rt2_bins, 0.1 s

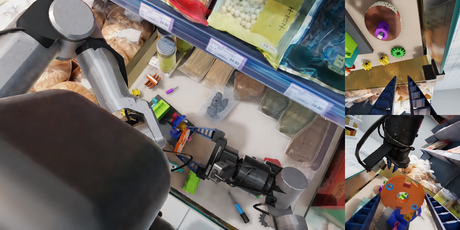R 278 -50 156, -9 99 -8, 83 12 55, 81. L 219 159 106, 15 47 -87, -96 29 -1, 20. Camera 112 -112 886, 28 18 -94, 54 -84 0

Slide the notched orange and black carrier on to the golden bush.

0 133 123 120 132 155 118 154 128 128 128 128 128 128 206
